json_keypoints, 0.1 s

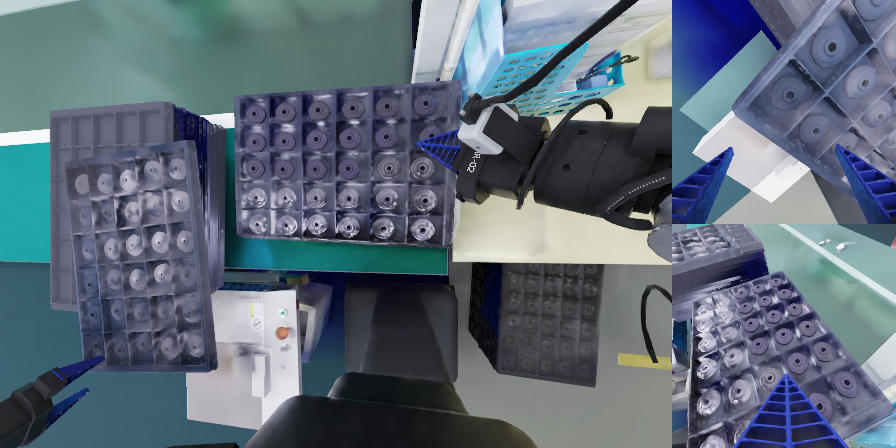R 406 -44 282, 32 80 -51, 92 -39 -3, 0. L 3 571 282, 20 -6 -98, 76 -62 19, 103. Camera 295 -2 721, -1 20 -98, -1 -98 -20
{"right": {"points": [367.7, -139.9, 343.3, 396.5, -40.4, 282.0, 414.9, -48.1, 281.3]}, "left": {"points": [-20.4, 578.3, 399.5, 50.2, 532.6, 293.9, -43.8, 609.0, 270.3]}}

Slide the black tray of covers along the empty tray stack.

{"right": {"points": [370.7, -126.6, 343.0, 399.6, -26.7, 282.2, 418.0, -34.5, 281.5]}, "left": {"points": [-17.5, 577.0, 390.8, 53.0, 530.9, 285.4, -40.6, 607.5, 261.4]}}
